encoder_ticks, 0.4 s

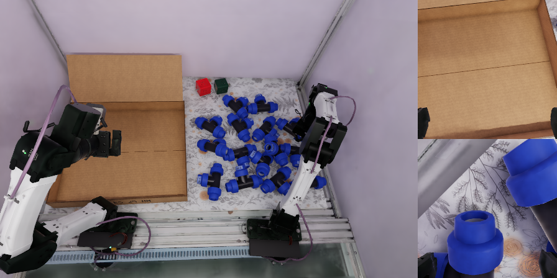R joints -18 131 113 -75 5 109, 405 -456 70, -8 -8 -99, -80 60 1, 80. L joints -27 54 90 -90 -17 -21, 169 275 346, 63 0 -78, -1 -100 0, 93. Camera -182 3 989, 50 -5 -87, 3 -100 7
1844,3534,3331,1198,2110,3288,80,1744,2659,3077,1023,1859,1814,93

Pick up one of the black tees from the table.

1846,3523,3254,1315,2116,3284,79,1744,2659,3077,1023,1859,1814,93
